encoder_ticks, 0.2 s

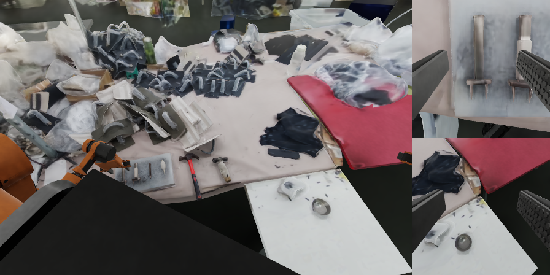R joints 134 -76 -83 -101 15 99 -6, 620 -393 443, 74 1 -67, 2 -100 1, 72. L joints -74 -76 77 -107 -9 80 -32, 317 642 81, 21 17 -96, 64 -77 0, 70. Torso joints 108. Base. Head 27 50. Camera 51 26 942, 58 29 -77, 44 -90 -1
3569,1188,1107,895,2222,3174,1985,72,1204,1184,2929,834,1951,2962,1680,70,108,0,0,2048,2354,2621

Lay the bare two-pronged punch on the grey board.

3569,1188,1107,895,2222,3174,1985,72,1204,1191,2923,798,1943,3001,1677,73,108,0,0,2048,2353,2620
